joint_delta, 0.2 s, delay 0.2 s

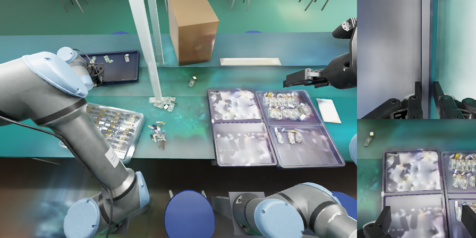R joints -73 -54 -113 -77 83 16, 369 -362 418, 46 0 -89, -1 -100 -1, 88. L joints -61 -128 -93 -32 82 112, 721 517 33, 32 3 -95, -94 -9 -32, 18. Camera 77 -2 766, 45 1 -89, 0 -100 -1

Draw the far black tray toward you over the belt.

L504503487515496503519
